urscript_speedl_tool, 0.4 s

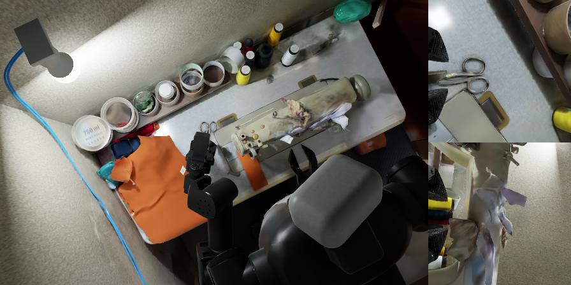R 288 1161 75, -45 -41 80, 89 -11 44, 33. L -35 1211 105, 10 83 54, 98 0 -18, 32. Camera 1269, 0 100 8, 100 0 0

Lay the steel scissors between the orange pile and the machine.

speedl(in_tool([0.000, 0.000, 0.000, 0.00, 0.00, 0.00]), a=5) # right
rq_move(164) # right
speedl(in_tool([0.010, -0.017, -0.044, -0.04, 0.15, 0.06]), a=5) # left
rq_move(163) # left
